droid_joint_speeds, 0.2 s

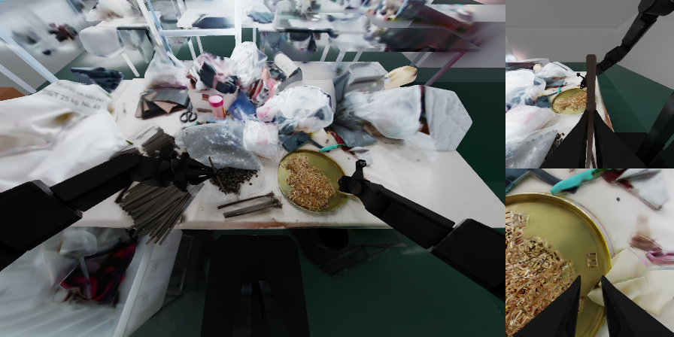R joints -6 50 43 -91 -66 -38 23, 481 -396 47, 55 -13 -83, -22 -98 1, 30. L joints 24 -54 -51 96 33 -54 26, 408 135 275, 0 -100 0, -100 0 0, 8. Torso joints 20. Base. Camera 216 24 639, 49 -1 -87, 0 -100 1

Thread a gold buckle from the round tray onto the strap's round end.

[-0.01, 0.00, 0.00, 0.00, 0.00, 0.00, 0.00, 0.69, 0.00, 0.00, 0.00, 0.00, 0.00, 0.00, 0.00, 1.00, 0.000, 0.000, 0.000, 0.00]
